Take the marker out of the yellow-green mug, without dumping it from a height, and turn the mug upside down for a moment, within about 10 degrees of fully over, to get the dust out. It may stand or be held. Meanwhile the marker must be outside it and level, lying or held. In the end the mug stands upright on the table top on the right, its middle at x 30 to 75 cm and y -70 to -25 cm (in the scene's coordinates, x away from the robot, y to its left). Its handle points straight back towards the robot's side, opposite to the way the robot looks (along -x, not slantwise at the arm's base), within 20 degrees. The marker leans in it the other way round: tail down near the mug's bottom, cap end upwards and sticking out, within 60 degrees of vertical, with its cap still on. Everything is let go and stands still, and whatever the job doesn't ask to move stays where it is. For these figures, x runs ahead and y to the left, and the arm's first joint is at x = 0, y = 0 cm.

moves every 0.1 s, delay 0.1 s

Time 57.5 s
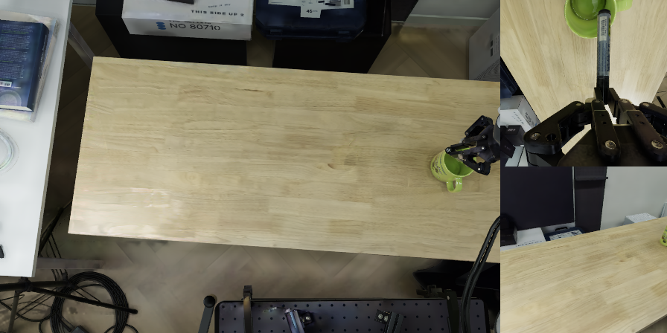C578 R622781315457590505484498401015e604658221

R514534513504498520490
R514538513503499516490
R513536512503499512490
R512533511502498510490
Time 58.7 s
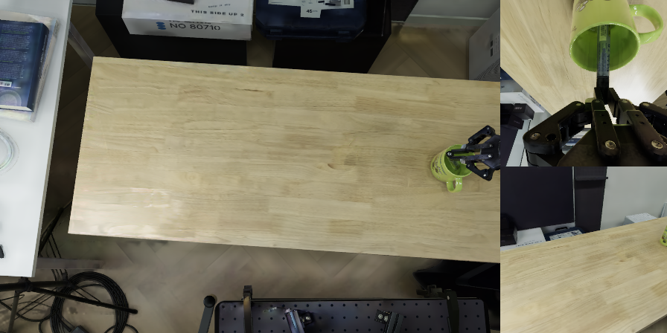C578 R630800317436576511484500401015e623681225

R507519500499497502490
R506517500499497502490
R505515500499497501490
R504513500499497501490
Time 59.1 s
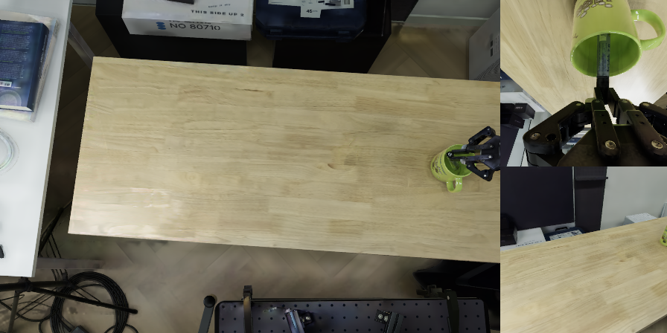C578 R631802317435575511484500401015e624683225

R504511499499497501490
R504511499499497501490
R504511499499497501490
R504511500
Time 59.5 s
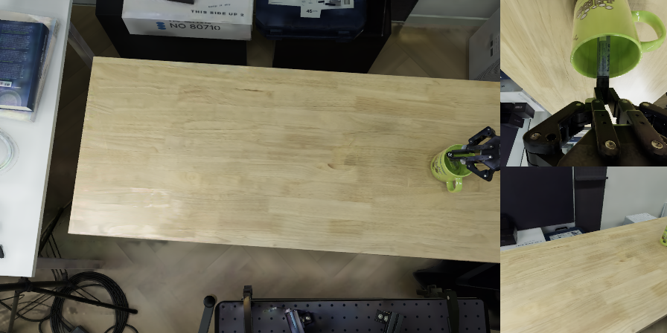C578 R631803317434575511484500401015e624684226

R503509500
R502505500
hold
R501498500
